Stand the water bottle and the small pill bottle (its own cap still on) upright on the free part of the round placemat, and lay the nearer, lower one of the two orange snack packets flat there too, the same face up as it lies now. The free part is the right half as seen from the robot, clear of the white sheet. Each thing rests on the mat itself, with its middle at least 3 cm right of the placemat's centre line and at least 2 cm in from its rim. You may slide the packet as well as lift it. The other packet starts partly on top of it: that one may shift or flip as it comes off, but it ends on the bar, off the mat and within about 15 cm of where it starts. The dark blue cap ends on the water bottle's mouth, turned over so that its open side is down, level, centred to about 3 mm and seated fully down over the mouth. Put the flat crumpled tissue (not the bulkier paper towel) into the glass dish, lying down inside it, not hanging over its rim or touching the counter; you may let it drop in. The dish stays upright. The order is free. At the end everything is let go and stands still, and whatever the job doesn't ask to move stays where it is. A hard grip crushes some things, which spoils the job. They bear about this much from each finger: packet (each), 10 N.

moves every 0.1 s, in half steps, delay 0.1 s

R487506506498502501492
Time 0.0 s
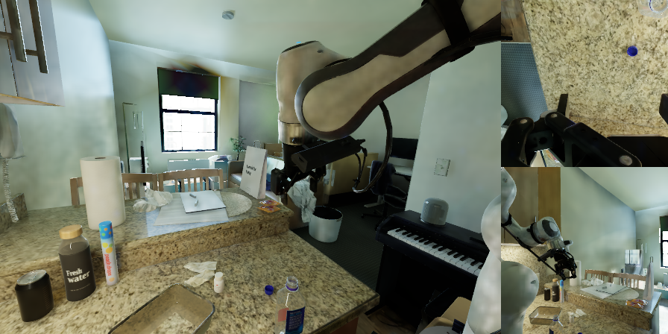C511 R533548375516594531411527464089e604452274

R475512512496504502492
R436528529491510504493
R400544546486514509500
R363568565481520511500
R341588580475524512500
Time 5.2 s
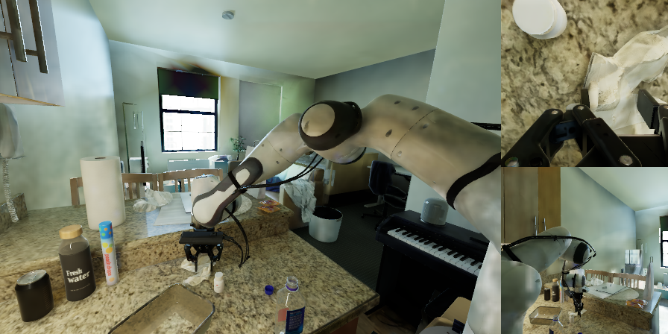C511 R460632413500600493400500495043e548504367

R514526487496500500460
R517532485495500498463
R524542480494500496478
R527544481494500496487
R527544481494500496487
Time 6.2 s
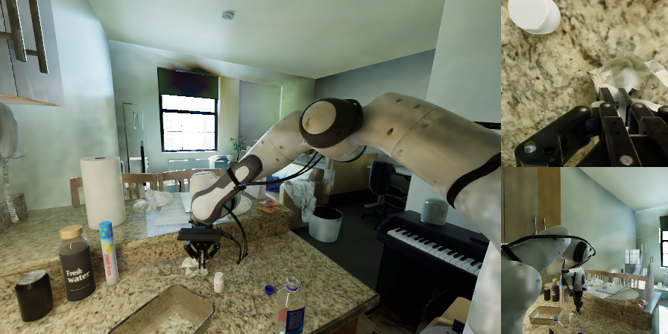C511 R458629414499600494400499494013e548503367

R527544481494500496490
R527544481494500496490
R527544481494500496490
R527544481494500496490
R527544481494500496490
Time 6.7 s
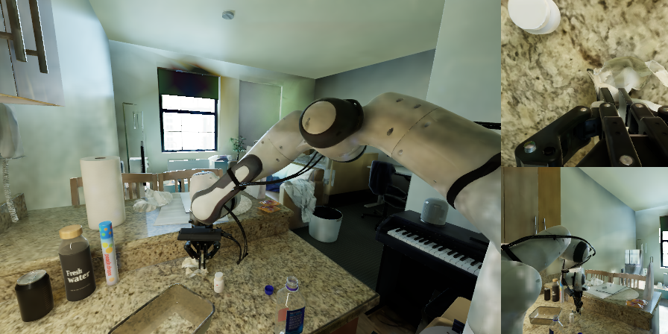C511 R458629414499600494400499494013e548503367

R527544481494500496490
R527544481494500496490
R527544481494500496490
R527544481494500496490
R527544481494500496490
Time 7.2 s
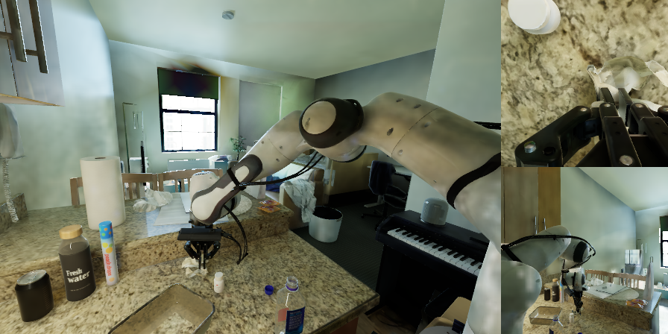C511 R458629414499600494400499494013e548503367

R524530480494500496490
R523516478494500496490
R518474476494500496490
R514432474494500496490
R510378469494500496490
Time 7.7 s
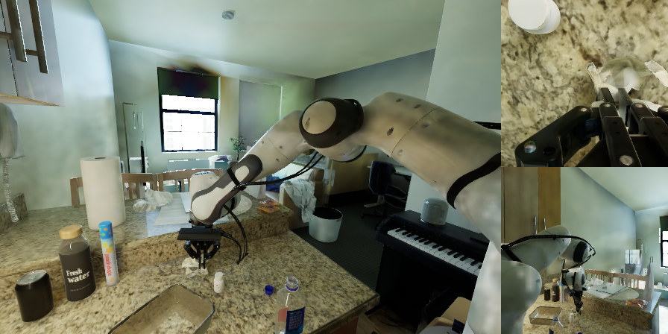C511 R458628414499600494400499494013e549501366

R504330465492500497490
R503296459492502497490
R506284455492504497490
R506302422493514499490
R505326392494526501490
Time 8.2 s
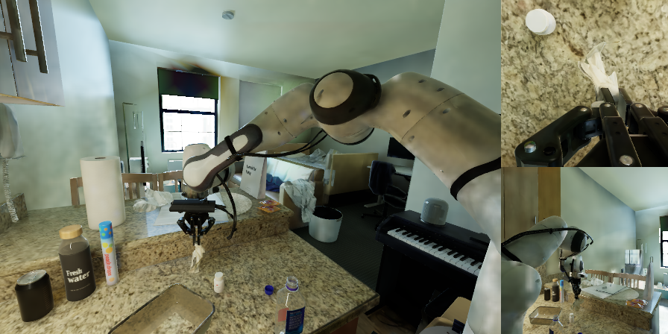C511 R453597411499600494400499495013e551488360

R505378348496542500490
R507420319496554500490
R507456301497562499490
R506476297501568502490
R509484309502568504490
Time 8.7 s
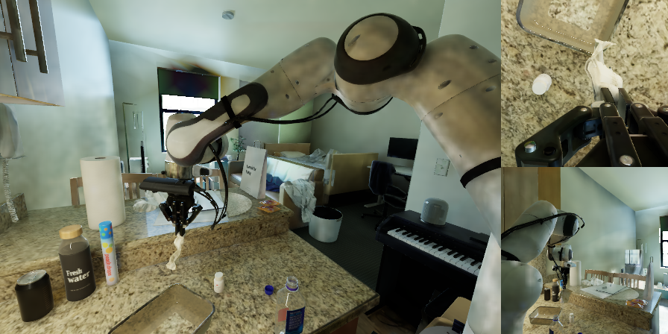C511 R446582382496600494403497525012e553473348

R513484322502566504490
R520508367502554504490
R526530409502542504490
R529558454499528503490
R529578482499518503490
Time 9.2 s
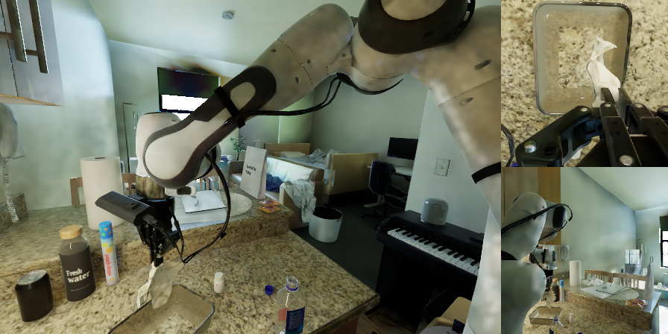C511 R444587356493600497415495552012e552467337

R526588495498510501490
R520594495500506500490
R517590490
R516584486
R518576483
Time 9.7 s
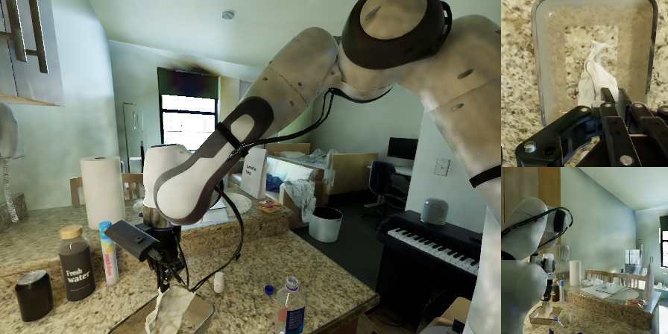C511 R448604356493600497416496554012e548472339

R521572484
R524572485
R526572484
R524562485
R520552486
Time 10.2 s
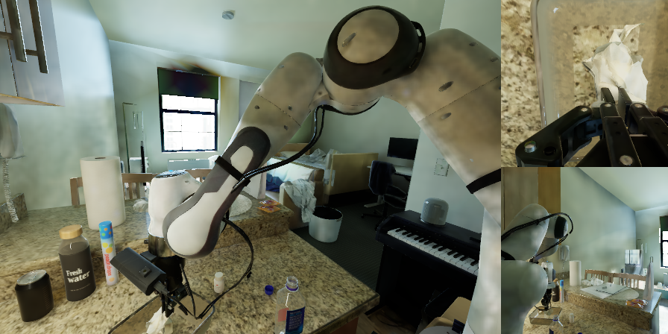C511 R451618354494600497416496554012e543477341

R515528489
R509510491
R508498494
R506494495
R507492497
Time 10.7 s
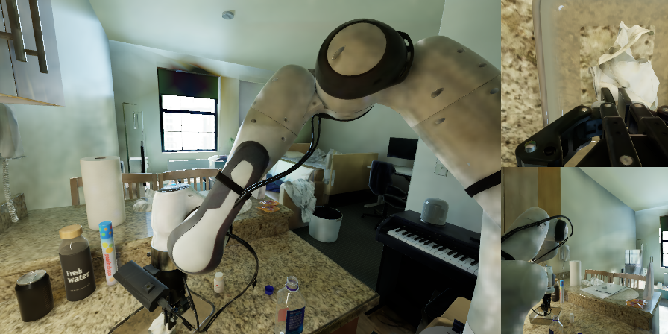C511 R452623353493600496416496554012e541480342

R507494497
R509494496
R510494498
R508492498
R506490499
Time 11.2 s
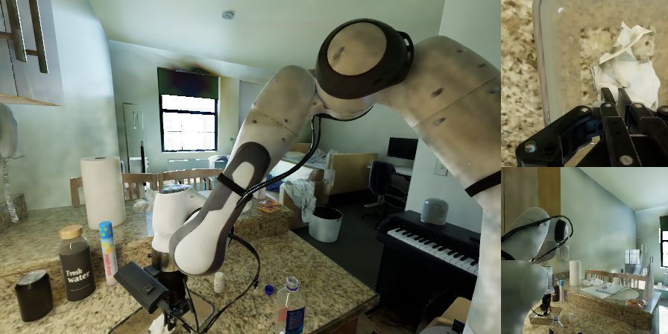C511 R452623352492600497417496556012e542480341

R504490500
R503494501
hold
hold
hold
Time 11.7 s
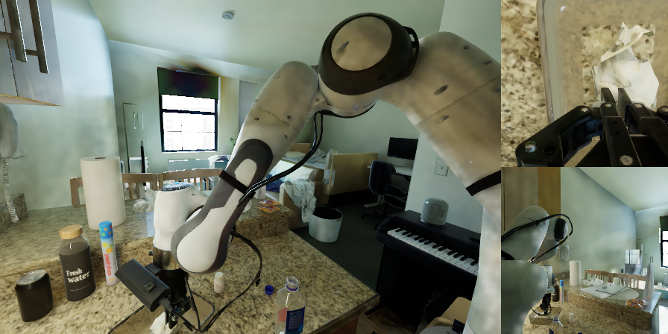C511 R453622353492600497417495556012e542478341

hold
hold
hold
hold
hold
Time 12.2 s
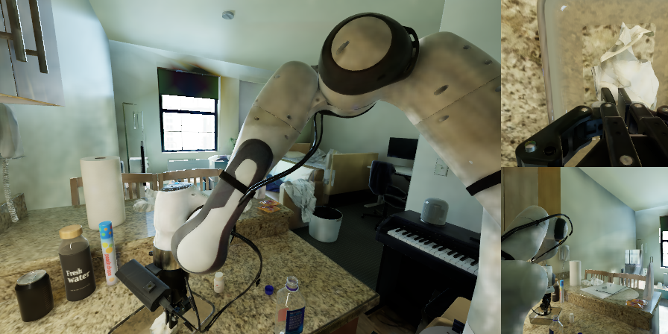C511 R453622353492600497417495556011e542478341

hold
hold
hold
hold
hold
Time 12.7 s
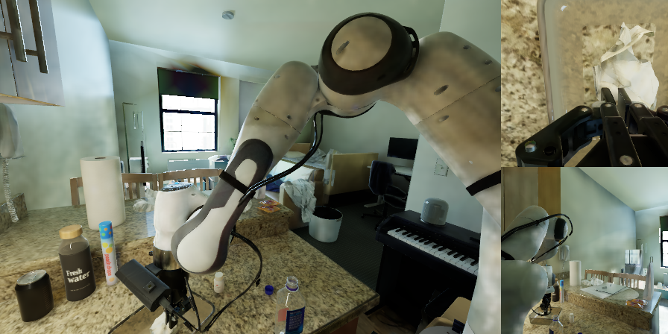C511 R453622353492600497417495556011e542478341

hold
hold
hold
hold
hold
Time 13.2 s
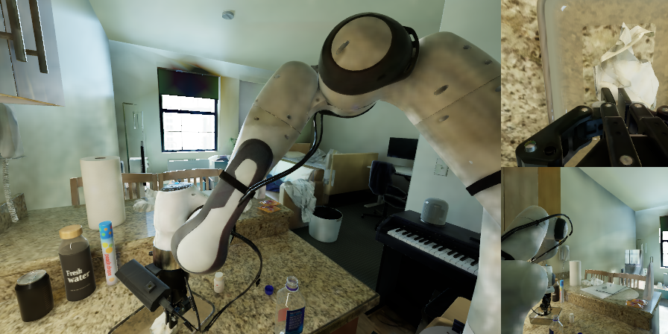C511 R453622352492600497417495556011e542478341

hold
hold
hold
hold
hold
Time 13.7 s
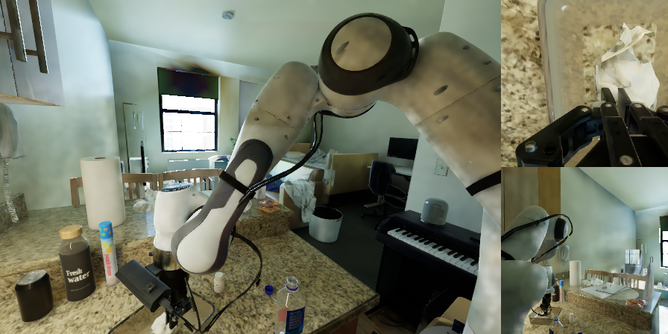C511 R453622352493600497417495556011e542478341

hold
hold
hold
hold
hold
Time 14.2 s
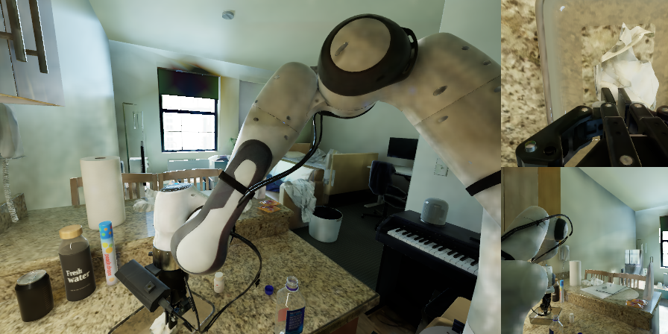C511 R453622353492600497417495556011e542479341

hold
hold
hold
hold
hold
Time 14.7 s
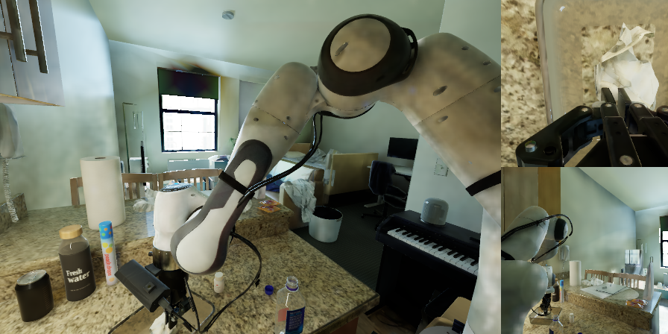C511 R453622353493600497417495556011e542479341

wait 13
R500498500500500500538
R500498500500500500538
R500498500500500500537
R502498499500500500528
R502500499500500500519
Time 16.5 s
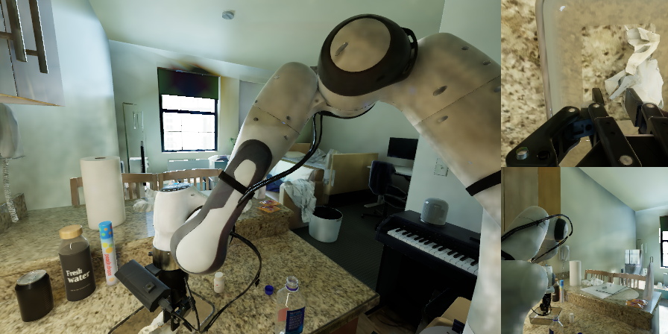C511 R453622353493600497417495556038e542479341

R502500499500500500511
hold
hold
hold
hold
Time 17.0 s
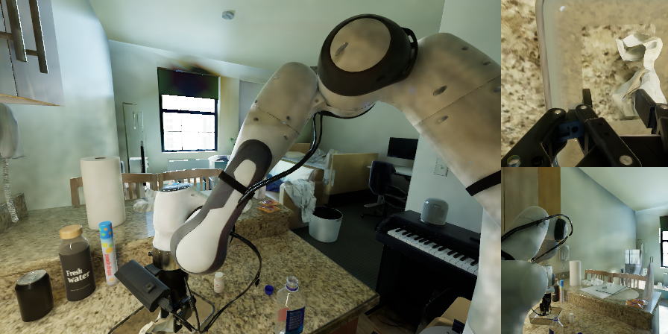C511 R453622353493600497417495556049e542479341

hold
hold
hold
hold
hold
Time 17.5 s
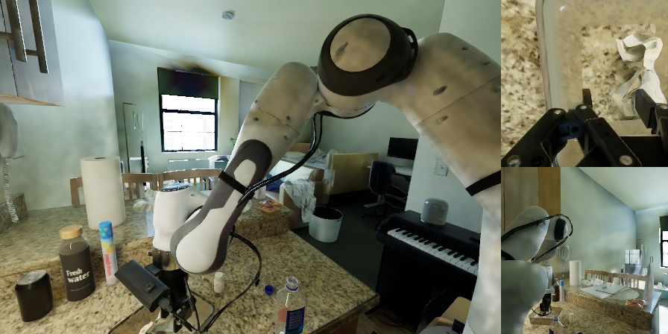C511 R453622353493600497417495556049e542479341

hold
hold
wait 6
R500482500
R500468500
R503422505
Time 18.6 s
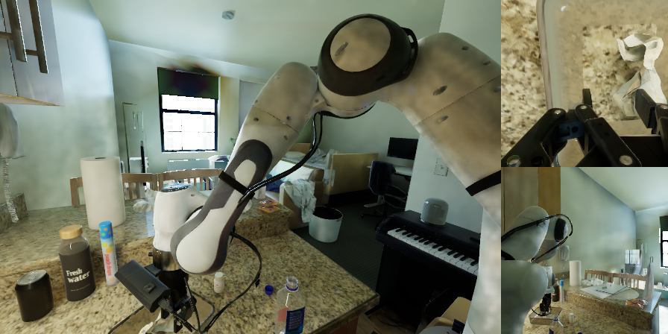C511 R453622353492600497417495556049e544477340

R509382509500498500500
R533356544506490499482
R560348578513484499482
R589362611519478498484
R604378626521474497493
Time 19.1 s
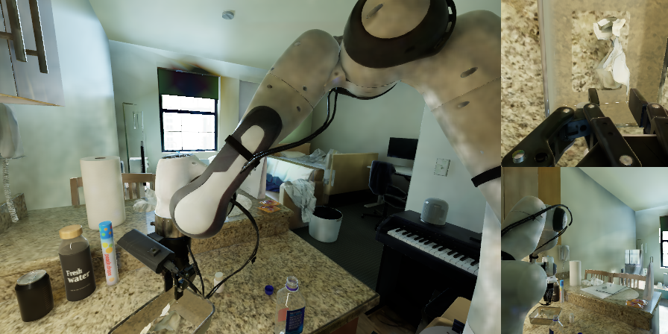C511 R456600363492600503413492549031e553467337

R609390631522472496500
R609396631524470495500
R605398632526468495500
R604400635529466496500
R606408640529466496500
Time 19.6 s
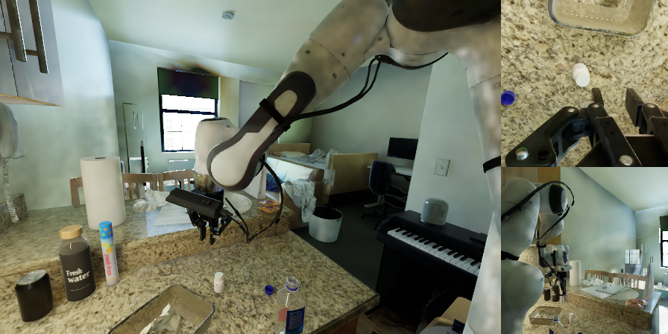C511 R473581390491598515406487531030e568456333

R606414645531466495500
R604428650531464497500
R602440654532462498500
R601458656532462498500
R600472659532462498500
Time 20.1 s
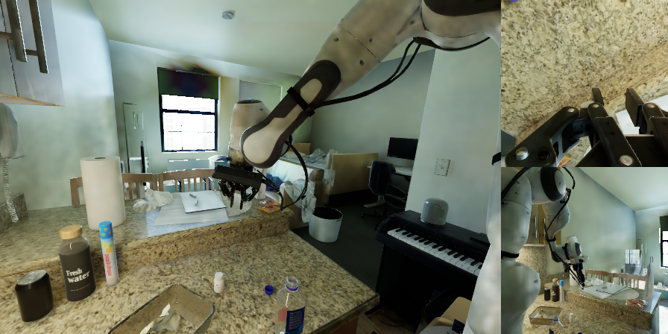C511 R495567422489594532401486506030e578452332

R598490660532460498500
R594504661532460498500
R588526662532460498500
R583544662531460497500
R578560665530460497500
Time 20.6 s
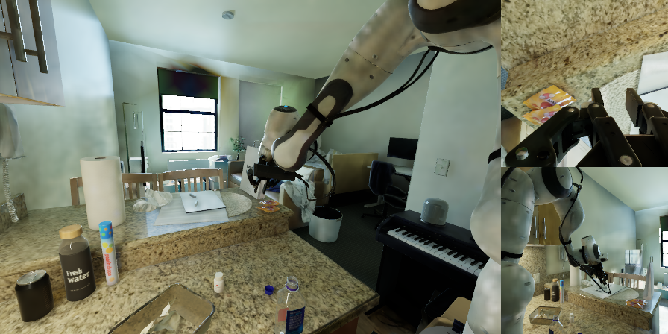C511 R514566448482587545402489484030e583454340

R573566669530460499500
R570570675530460499500
R571572679530460499500
R562566668529464500500
R550558657528466503500
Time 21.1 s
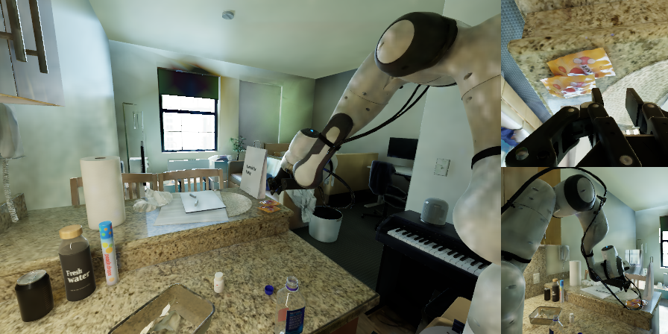C511 R533578476475580554408497461030e589465358

R529542625522474505500
R512528598519478507500
R494512564512486508500
R485502540510490507500
R483494525507494506500
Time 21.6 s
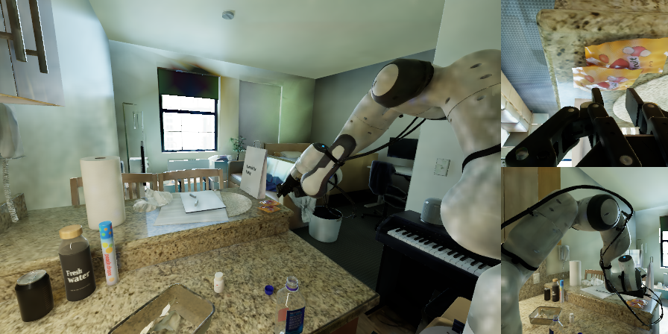C511 R540585491469576557412501452030e598477372

R484492518507494506500
R487492515507494506500
R491496513504496505500
R494500511504496505500
R498502510
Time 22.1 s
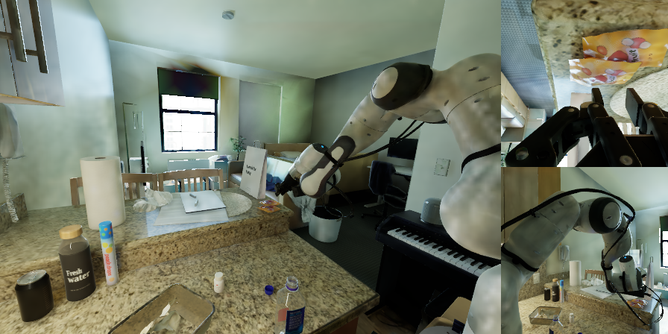C511 R538583492467574558413500450030e599479373

R501502506
hold
hold
R497496497
R498496496
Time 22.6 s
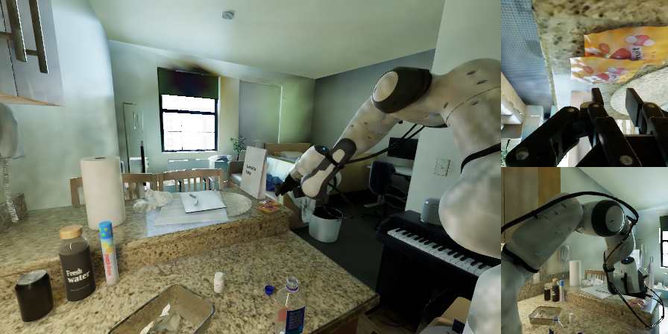C511 R538584493465573559414500449030e600481374

hold
hold
R503500497
R503500497
R503500497
R503500497
R503500497
R503500497
R503500497
R503500497
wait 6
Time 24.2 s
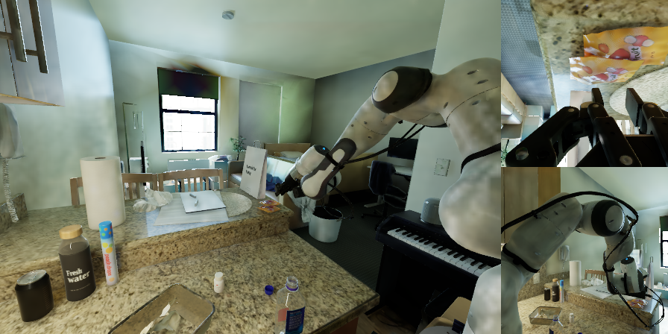C511 R538584493465573559414500449030e600481374

hold
hold
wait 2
R491514504
R483526506
R467550511502500504500
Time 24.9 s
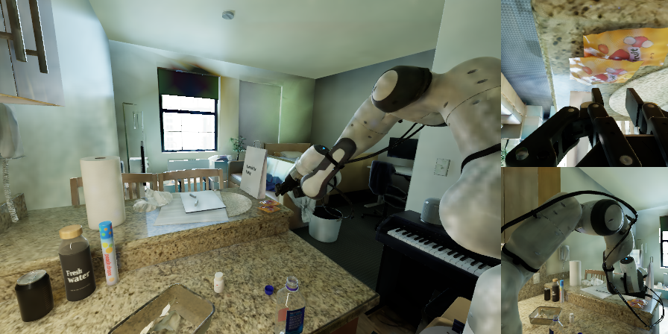C511 R538585492466574559414501449030e598481374

R454568519503500507500
R455562523504500509500
R452568535504500509500
R454568543506500508500
R462552561506502508500
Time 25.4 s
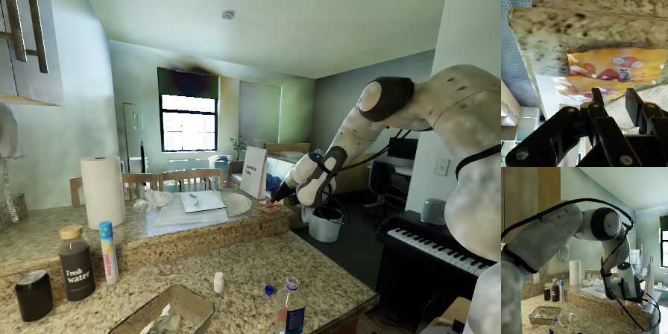C511 R532594492465574558415502447030e592486377

R469538571506502508500
R476526582504502509500
R484520584503502507500
R486522585
R491526586
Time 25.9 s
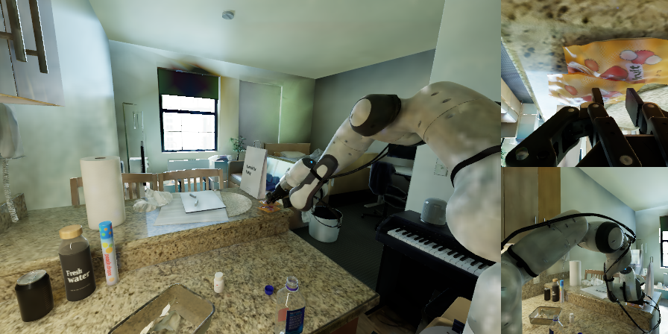C511 R528597502464572560415501448030e591496382

R494534587
R494538588
R495540590
R498540591
R503536587
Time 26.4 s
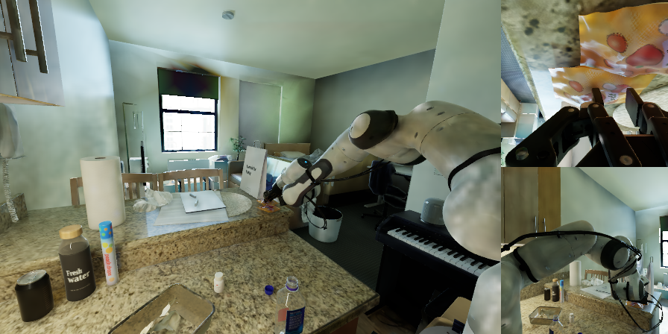C511 R525600513464572559415501447030e593508386

R506532581
R513520553500504504500
R520506528500504504500
R536482501500504504500
R550460484
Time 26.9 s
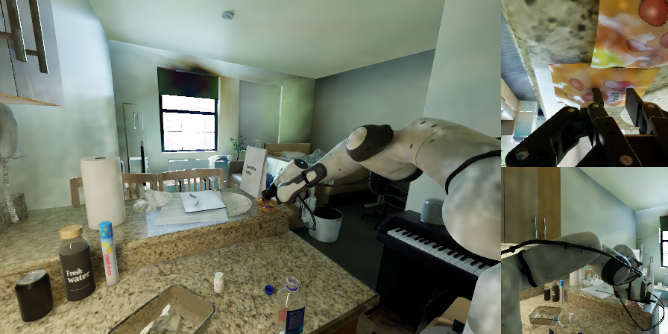C511 R524600519464571560415502447030e594515387

R565464470497502503470
R573476462497502503470
R569490459497502503473
R557500461497500503482
R545504464497500503491
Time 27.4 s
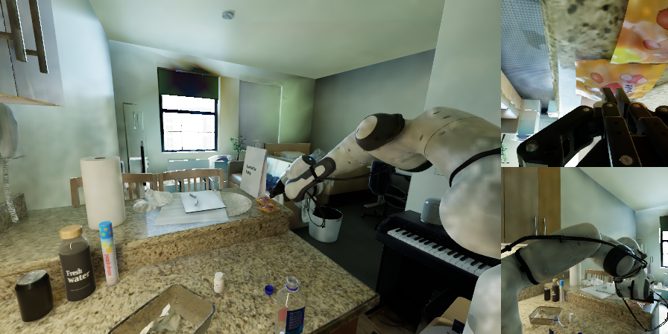C511 R533596516464571560415501447000e599508386

R535504471
R529500478
R528498480
R527496483
R528496485
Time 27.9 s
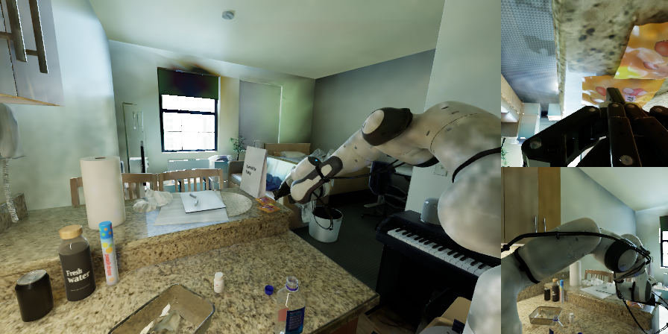C511 R537597512464572559415500447000e603504385

R527496487
R522496490
R519494493
R514494496
R512494497
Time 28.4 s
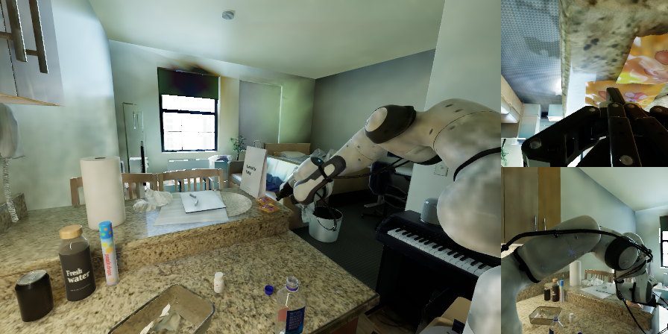C511 R539597511464572559415500447000e604503384

R513494499
R513494499
R511496499
R506496499
hold
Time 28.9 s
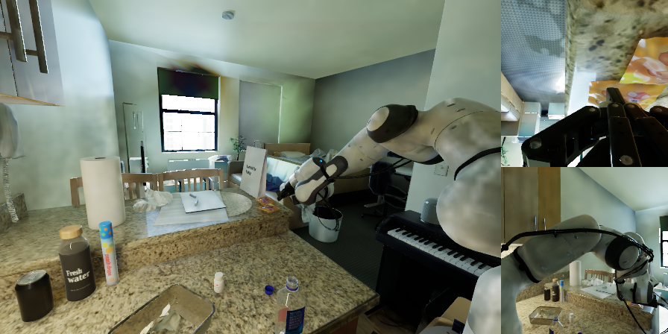C511 R541597511463571560415501447000e605503384

R496498500
R496500500
hold
hold
hold
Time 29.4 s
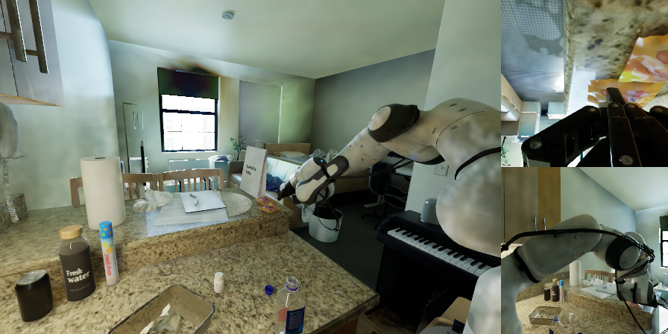C511 R541596510463571560415500447000e606503384

hold
R501510502
R501520502
R501536502
R502552504
R498556505
R495554509
R485538507
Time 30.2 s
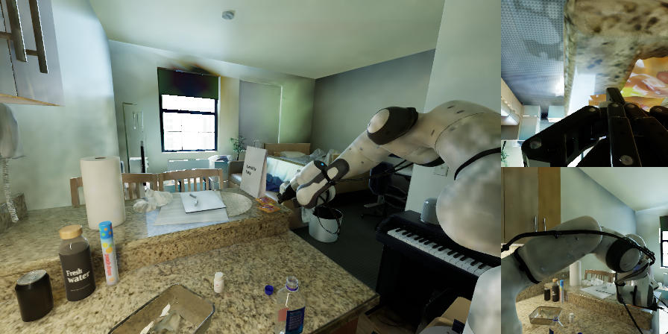C511 R542603508463572558415498447000e605505385

R478522506
R470512501
R463506495
R459506488
R459506482
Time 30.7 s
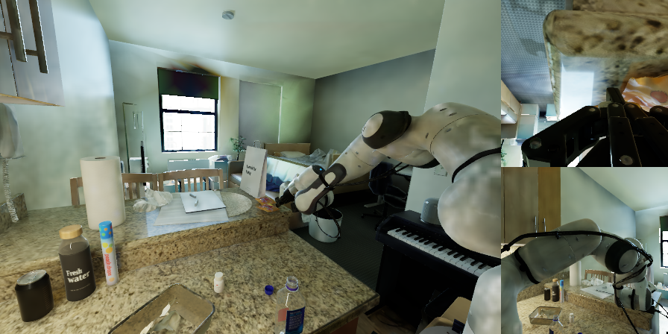C511 R537605507462570560415499447000e601505385

R458506475
R457506469
R463508468
R469508470
R488498484
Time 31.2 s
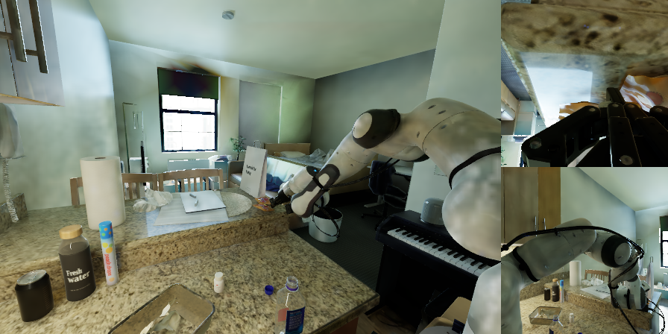C511 R530604503461570560416499447000e596503384

R505488496
R515454504498500496500
R519422507
R514424496505484487500
R507438481512470474500
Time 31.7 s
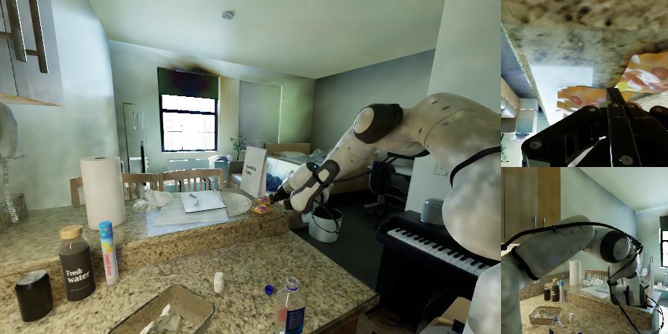C511 R531596504461569561416500446000e596499383

R498470461525448458540
R490494450532432446540
R481506445540420440540
R479504446544414438533
R480502447548410436524
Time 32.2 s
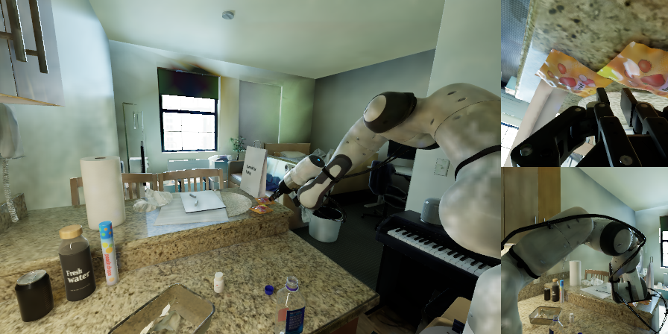C511 R528593495457569558455539420034e602494381

R481498449550408437515
R483496453552408436506
R484498455552408436500
R484502461548416441500
R482504466543424445500
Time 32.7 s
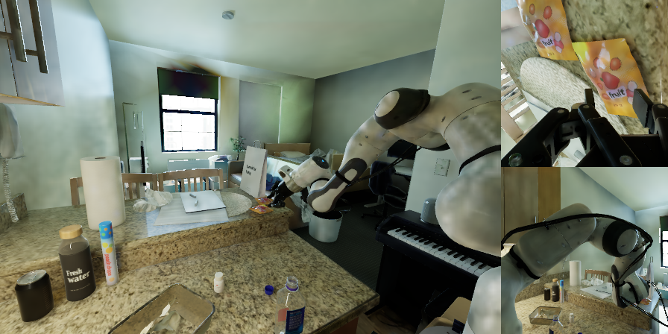C511 R525592485452569553517567428045e608493380

R485508478534440458500
R490510487525456469500
R495510498516474482500
R498510505508486490500
R499508512504494494500
